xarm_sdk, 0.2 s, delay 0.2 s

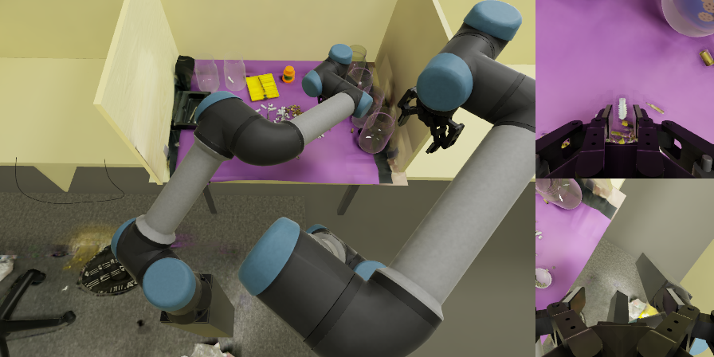R 301 -334 425, -3 1 -100, -85 -52 2, 85. L 699 -218 44, 0 1 -100, -85 -53 0, 24. Camera -152 11 1017, 49 0 -87, 1 -100 1
right.set_servo_cartesian([300.8, -334.0, 425.3, 178.9, 1.6, -58.5])
right.set_gripper_position(849)
left.set_servo_cartesian([698.9, -217.9, 44.3, 180.0, 0.4, -57.8])
left.set_gripper_position(239)

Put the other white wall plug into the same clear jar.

right.set_servo_cartesian([300.8, -334.0, 425.4, 178.9, 1.6, -58.5])
left.set_servo_cartesian([699.0, -216.8, 21.8, 180.0, 0.4, -57.8])
left.set_gripper_position(238)
